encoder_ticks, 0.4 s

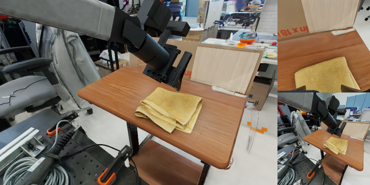R joints -12 127 103 -18 -1 -1, 569 -117 92, 74 -14 -66, -18 -98 0, 73. Camera 197 -326 339, 62 56 -55, 64 -77 -6
1913,3489,3225,1846,2038,2038,73

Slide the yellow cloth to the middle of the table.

1911,3516,3226,1841,2046,2045,73
